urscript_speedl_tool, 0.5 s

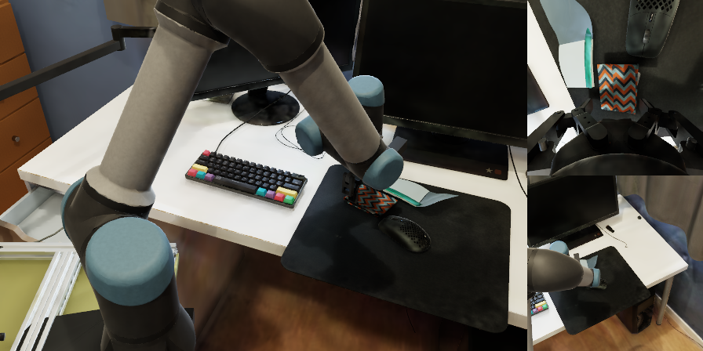R 240 744 943, 14 98 16, -64 21 -73, 85. Camera 785, 0 60 80, 100 0 0

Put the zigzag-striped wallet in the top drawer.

speedl(in_tool([0.001, 0.001, 0.032, -0.02, 0.01, 0.00]), a=5)
rq_move(0)
